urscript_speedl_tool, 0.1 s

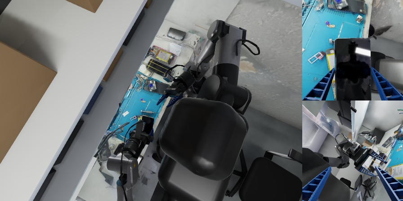R 65 746 99, -68 -17 -71, -45 87 22, 98. L -31 861 -30, 31 78 55, 95 -21 -24, 76. Camera 940, 0 99 16, 100 0 0

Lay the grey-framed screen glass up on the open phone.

speedl(in_tool([0.000, 0.000, 0.000, 0.00, 0.00, 0.00]), a=5) # right
rq_move(9) # right
speedl(in_tool([-0.004, -0.011, 0.009, 0.07, -0.13, 0.09]), a=5) # left
rq_move(89) # left
